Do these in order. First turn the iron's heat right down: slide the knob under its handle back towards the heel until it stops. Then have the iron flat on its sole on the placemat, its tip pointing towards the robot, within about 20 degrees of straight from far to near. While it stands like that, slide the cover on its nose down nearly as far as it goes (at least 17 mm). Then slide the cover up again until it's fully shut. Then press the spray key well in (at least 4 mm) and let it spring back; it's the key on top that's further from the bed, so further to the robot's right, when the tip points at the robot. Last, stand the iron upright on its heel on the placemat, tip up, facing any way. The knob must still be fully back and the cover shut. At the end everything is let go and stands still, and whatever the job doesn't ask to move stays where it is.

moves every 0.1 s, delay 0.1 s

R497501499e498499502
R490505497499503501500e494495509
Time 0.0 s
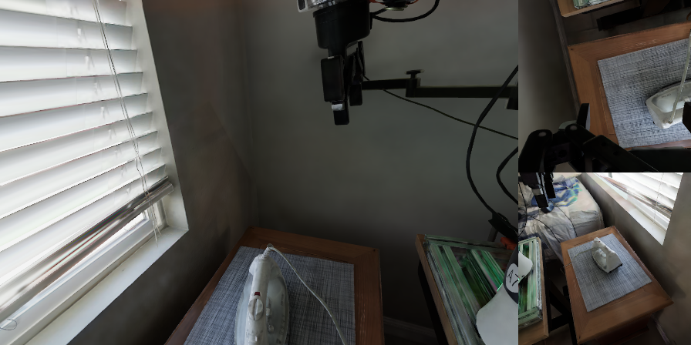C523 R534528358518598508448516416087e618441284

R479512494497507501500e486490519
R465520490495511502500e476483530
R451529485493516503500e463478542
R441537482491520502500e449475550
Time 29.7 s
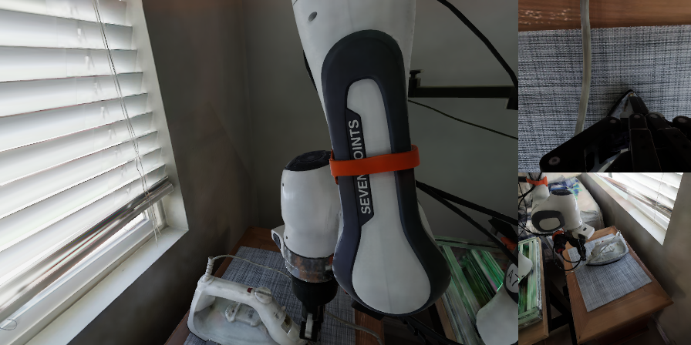C523 R514621326502600500467501406000e531453318

R497505499501501507500
R496503499501501506500
R497501499500501504500
R497499499500501503500
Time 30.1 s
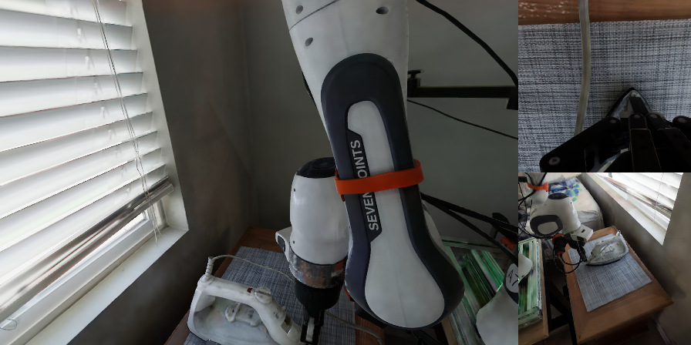C523 R514623327498600502467501406000e528455319

R497498498
R497497498500501503500
R497498498500501503500
R497498498
R499498498
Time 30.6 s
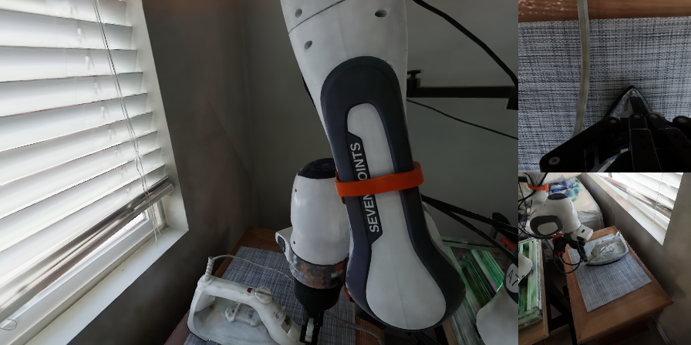C523 R513623326496600502467501406000e528456320

hold
hold
hold
R502500500
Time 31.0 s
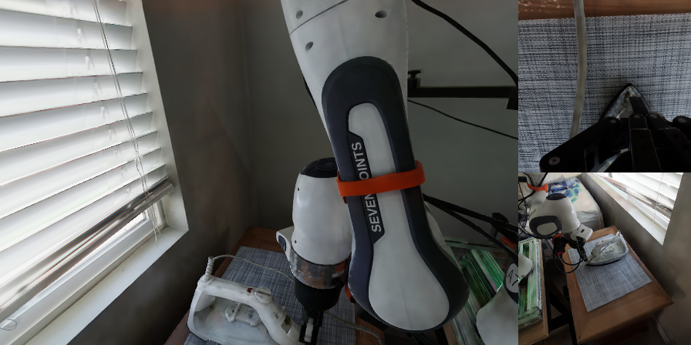C523 R512622326495600502466500406000e528456320

hold
hold
R499498501
R497497502
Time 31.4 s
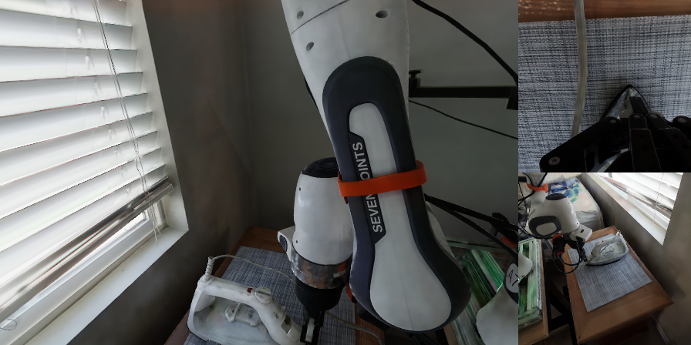C523 R513622326495600502466500406000e528456320

R494494502
R492492503
R490489504
R489487504
R490486504
R490485504
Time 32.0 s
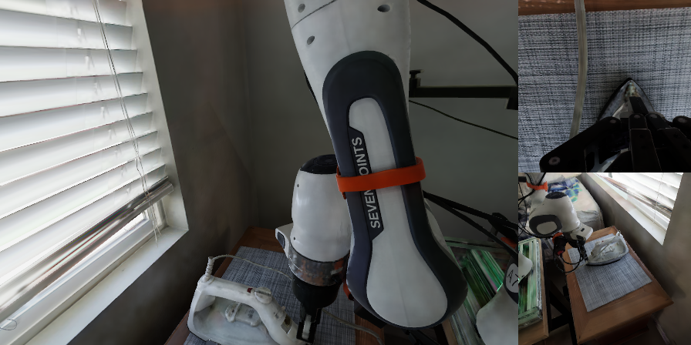C523 R511621327494600502466500406000e530454320

R489484504
R488484505
R488484505
R488484505
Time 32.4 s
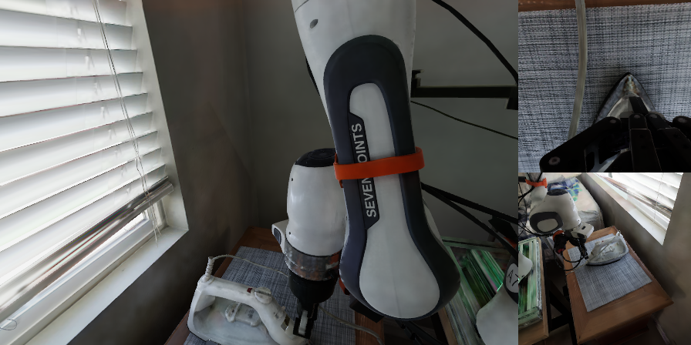C523 R510619327495600502465500406000e532452319

R488483505
R488483506
R488482505
R489481505
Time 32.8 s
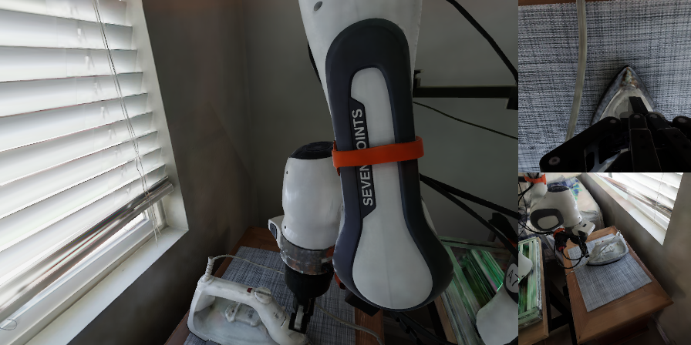C523 R508616327495600502465500406000e535449318

R493476504499499497500
R496470504499499495500
R499454505497499491500
R501441506496498488500
